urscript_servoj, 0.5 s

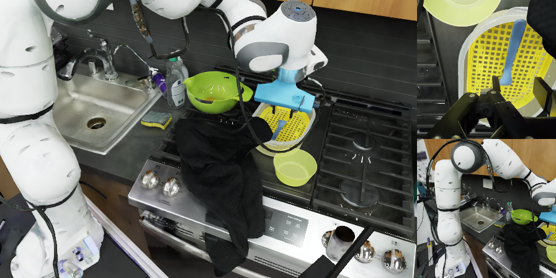R joints -9 10 -16 -120 23 140 -59, 584 -227 236, 27 10 -96, -31 95 1, 46. Camera -135 -565 816, 56 49 -67, 65 -76 0
servoj([-0.1589, 0.1806, -0.2739, -2.0886, 0.4072, 2.4513, -1.0367])
rq_move(122)

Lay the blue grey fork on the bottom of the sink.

servoj([-0.1322, 0.1779, -0.2728, -2.0905, 0.3621, 2.4590, -0.9626])
rq_move(123)
